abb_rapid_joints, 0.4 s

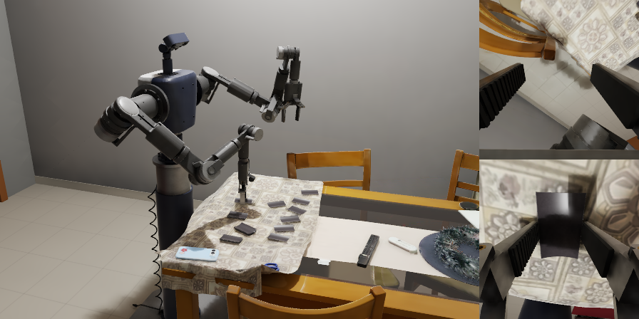R joints -46 105 34 -76 31 111 52, 338 35 11, -1 1 -100, 23 -97 -1, 50. L joints -151 -78 116 -104 -65 148 -20, 462 382 309, -5 -1 -100, -67 -74 4, 75. Camera 950 -1673 869, -32 88 -34, 94 35 0
T_ROB_R: MoveAbsJ [-45.9,105.5,33.9,-76.1,31.1,111.2,51.5], vmax, fine, tool0;
T_ROB_R: g_MoveTo 49.9;
T_ROB_L: MoveAbsJ [-151.4,-78.4,115.6,-104.0,-64.6,148.0,-20.0], vmax, fine, tool0;
T_ROB_L: g_MoveTo 74.8;

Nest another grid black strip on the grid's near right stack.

T_ROB_R: MoveAbsJ [-44.2,105.2,33.7,-76.7,33.0,112.4,52.1], vmax, fine, tool0;
T_ROB_R: g_MoveTo 42.8;
